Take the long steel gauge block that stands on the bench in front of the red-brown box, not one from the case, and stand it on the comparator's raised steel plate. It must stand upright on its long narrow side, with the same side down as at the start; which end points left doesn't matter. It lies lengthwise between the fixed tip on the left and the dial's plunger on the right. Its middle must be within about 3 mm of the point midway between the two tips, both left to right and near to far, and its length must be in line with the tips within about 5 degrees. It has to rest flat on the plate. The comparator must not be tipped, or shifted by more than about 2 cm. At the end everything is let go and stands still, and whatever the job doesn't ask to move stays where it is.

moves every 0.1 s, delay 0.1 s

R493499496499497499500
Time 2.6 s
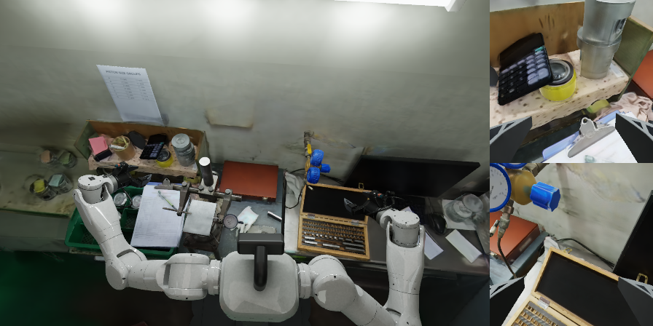C558 R613764374469558575593503536089e617750253 L387767408543560567585498447090e397753300

R487498492499493498500
R475498487498488496500
R467499484496485494500e507477493
R455504483495481492494e510474496
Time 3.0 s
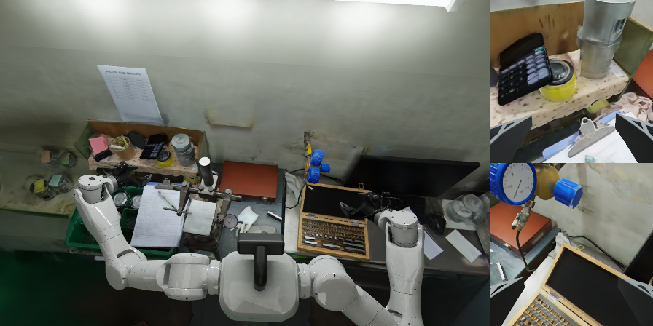C558 R604763369461562568587500549089e619746253 L387767408543560567585498447090e397753300

R447510482494478491494
R441519485494478490492
R440524490494480490495
R440533495494483490493
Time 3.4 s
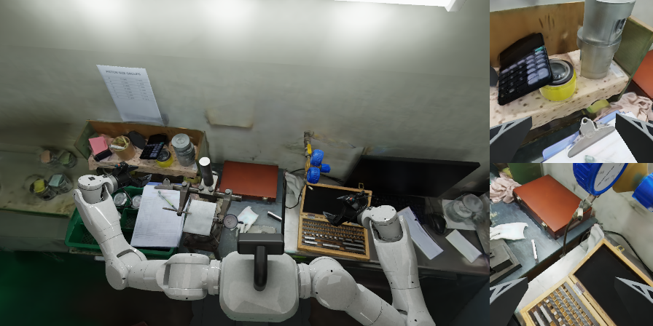C558 R582769363453573551569494572080e624737257 L387767408543560567585498447090e397753300

R443537499493485490495
R445542502492487492493e523468557
R449544507493489492500
R453549509492491491500
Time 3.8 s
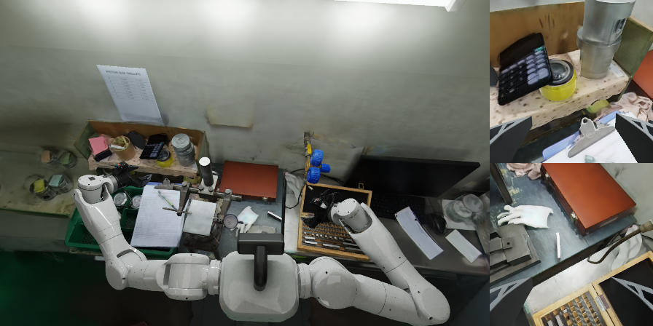C558 R560785366456581537555492583072e630726279 L387767408543560567585498447090e397753300

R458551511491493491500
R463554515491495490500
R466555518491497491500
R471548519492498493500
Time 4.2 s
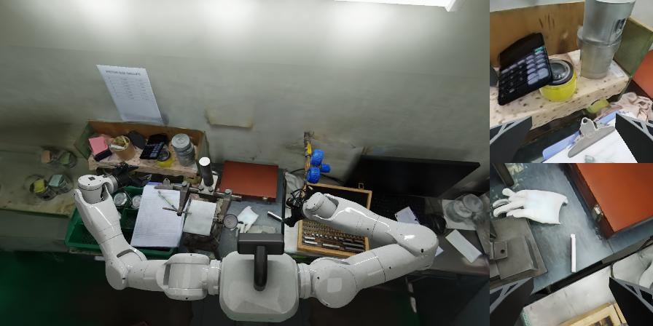C558 R544805372464590525550496586072e625711313 L387767408543560567585498447090e397753300

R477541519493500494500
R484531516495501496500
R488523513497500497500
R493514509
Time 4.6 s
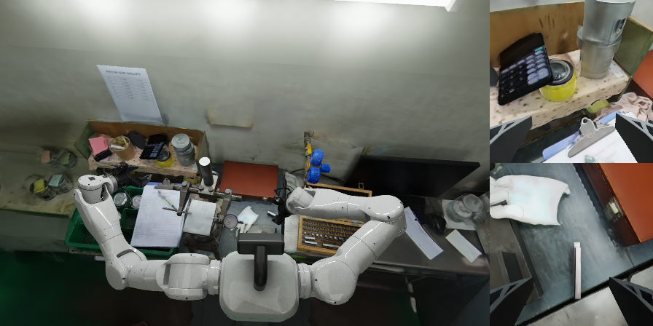C558 R538817377469593518551500586072e614712333 L387767408543560567585498447090e397753300

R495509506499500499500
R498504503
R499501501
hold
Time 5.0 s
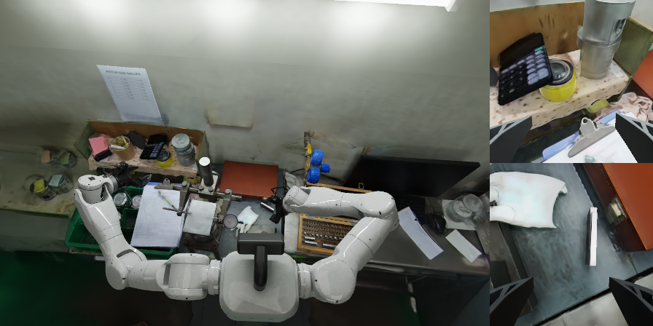C558 R536820379471594517551500586072e610714336 L387767408543560567585498447090e397753300

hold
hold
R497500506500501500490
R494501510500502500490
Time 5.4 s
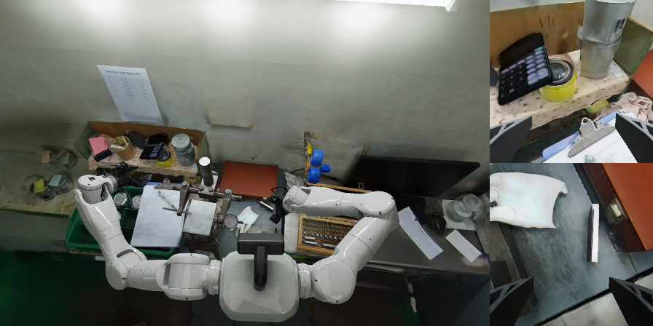C558 R536820379470594517551500586070e609714337 L387767408543560567585498447090e397753300

R490501518500502500475
R487502523500503500480
R486504526501503500469
R486506525501503500479
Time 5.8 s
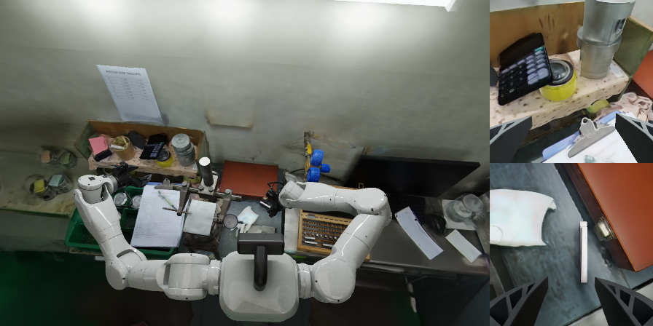C558 R532821387471594518554500584040e605715341 L387767408543560567585498447090e397753300

R491512517500502500487
R494516510
R499518503
R500516501
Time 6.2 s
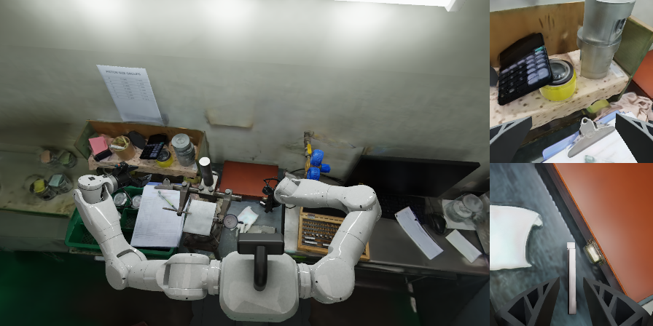C558 R528826393471594519556500583023e599719345 L387767408543560567585498447090e397753300

R501518499
R501520499
R502517499
R502512499
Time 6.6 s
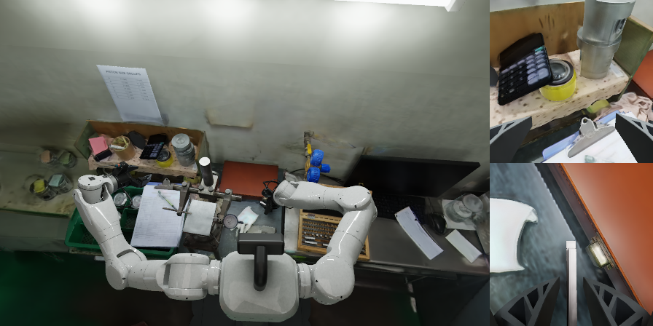C558 R528833393471594519556500583023e597723346 L387767408543560567585498447090e397753300

R501506500500500499476
R501503499500500499476
R501501499500500500489
R501501499500500500492
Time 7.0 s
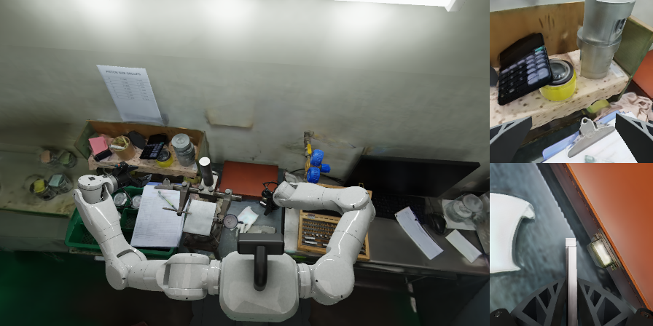C558 R528834393471594519556500583009e597723346 L387767408543560567585498447090e397753300

R501501499500500500492
R501501499500500500492
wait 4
R500491499
R500482499
R499462501
R497448502
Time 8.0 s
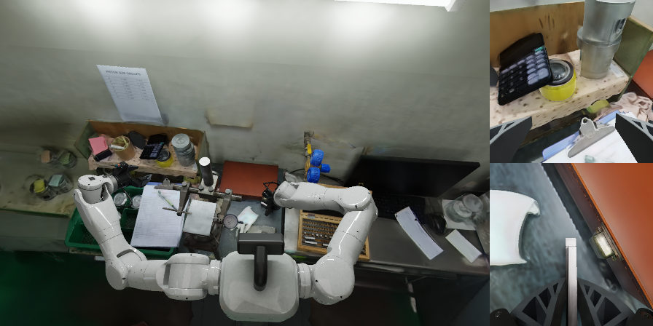C558 R529828391473595518556501583009e600719344 L387767408543560567585498447090e397753300

R495435499
R495430494
R494427488502496501492
R493428483502493501492e512457480
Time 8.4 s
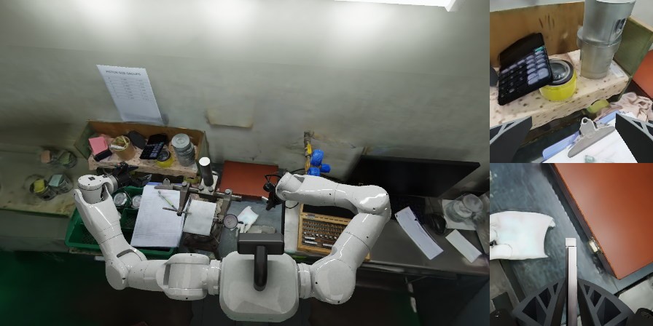C558 R529807388473595517555501583009e605709340 L387767408543560567585498447090e397753300

R492431477502492502492e509455477
R495434473502492501492
R495438468501492500492
R493437468502492501492
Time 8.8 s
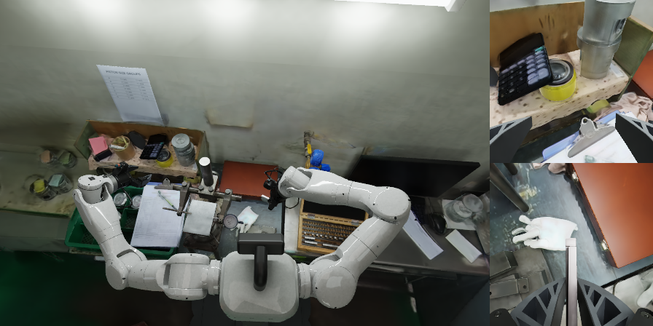C558 R527778375470594514545501589009e610693329 L387767408543560567585498447090e397753300

R492436468502491501492e505464467
R493436468502492501492e501462465
R493438468503492500492
R491440466502492500492
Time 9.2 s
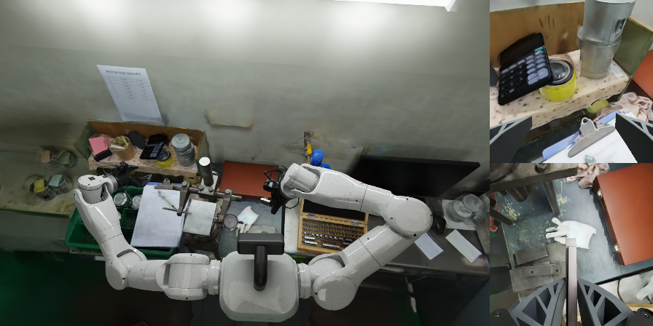C558 R525754360468594510534502594009e611679317 L387767408543560567585498447090e397753300

R478445468502492500492e481457466
R467451469503493500492
R452466475503492500492
R440478480502491500492e445458493
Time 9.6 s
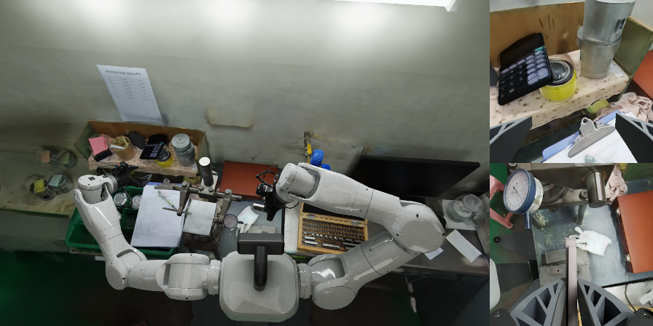C558 R515737348466594508526502597009e604667307 L387767408543560567585498447090e397753300

R442492487501494499492e438460492
R450499494502498498492
R463502498
R470500497
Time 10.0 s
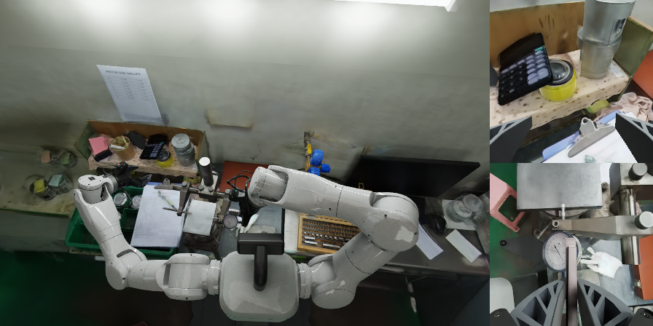C558 R492735342466594506520501598009e582653305 L387767408543560567585498447090e397753300

R480499498e473489486
R487498498e478490482
R495498501
R497498501
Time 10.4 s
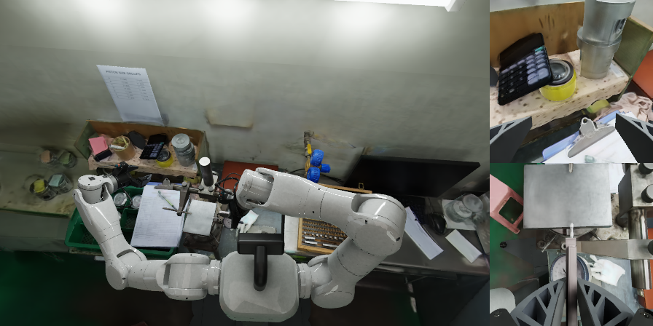C558 R487735341466594506519500598009e574650302 L387767408543560567585498447090e397753300

R498498501
R498497500
R498497500
R498498500
hold
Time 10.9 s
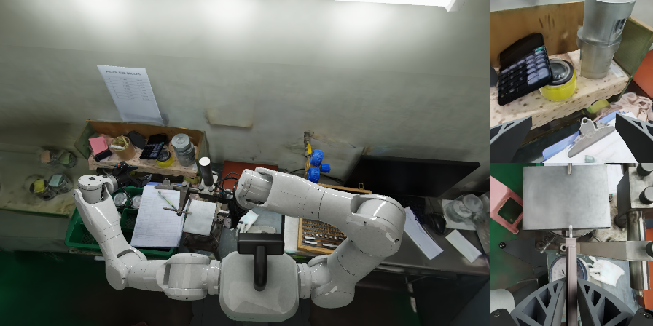C558 R487735342466594507520500598009e573650302 L387767408543560567585498447090e397753300

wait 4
R493500501
R486501503
R472502507
R462503509e458498504
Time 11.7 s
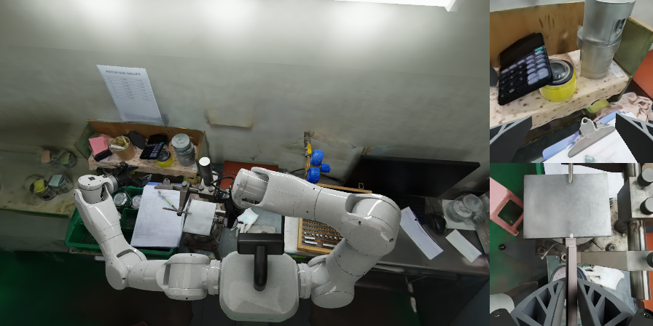C558 R482734342466594507519500598009e569650303 L387767408543560567585498447090e397753300

R457505510e452500504
R460507512501499499492
R467512510
R474516506
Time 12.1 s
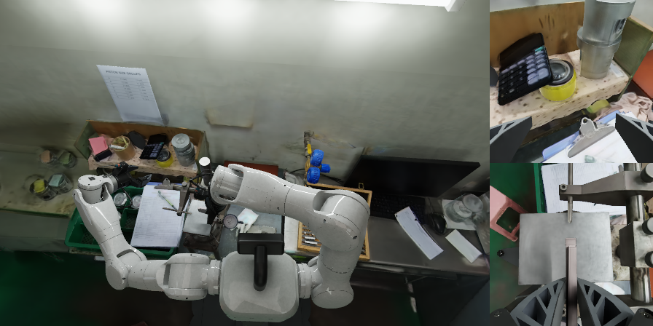C558 R464737346466594507518500598009e552650305 L387767408543560567585498447090e397753300

R484517503
R491517502e485504502
R497514501e491502500
R502511502
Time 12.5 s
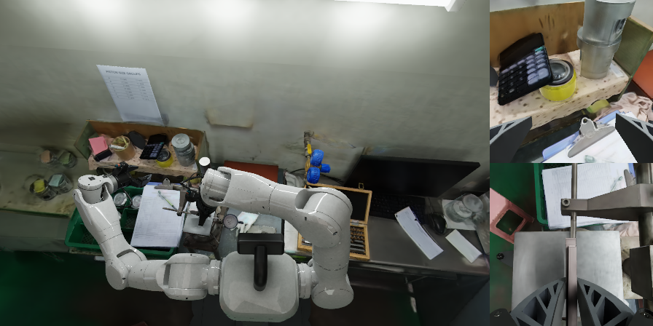C558 R459743347465594506518500598009e545652308 L387767408543560567585498447090e397753300

R502509502
R502508501
R502507501
R503505501
